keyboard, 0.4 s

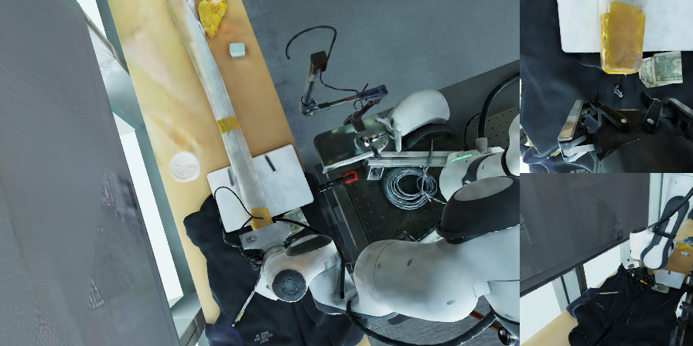R 39 1043 -72, -6 98 16, 95 1 33, 89. Camera 1076, 0 99 16, 100 0 0

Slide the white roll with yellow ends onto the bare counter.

> a2 r5 w3 i3 j1
